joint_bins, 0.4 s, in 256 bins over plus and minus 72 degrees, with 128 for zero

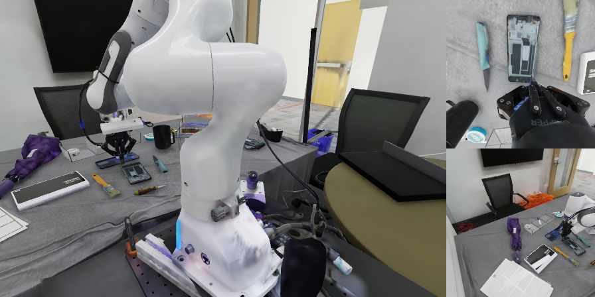R joints -29 39 29 -117 -34 147 27, 580 19 35, -1 0 -100, 7 100 0, 3. Camera -315 224 433, 72 -58 -38, -63 -78 0

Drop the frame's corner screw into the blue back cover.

129 135 128 143 131 120 122 0
